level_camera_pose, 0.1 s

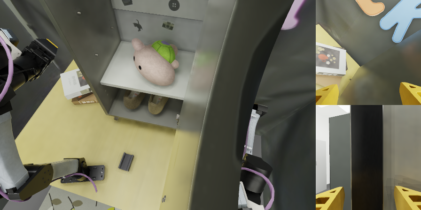R 55 405 -1, -90 -42 -10, -10 -1 99, 49. L -351 380 406, 4 38 93, 75 -62 22, 63. Camera 889, 0 86 50, 100 0 0
R514601250410458490490499599049 L412595352504538593575438522063

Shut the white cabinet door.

R514601250410458490490499599046
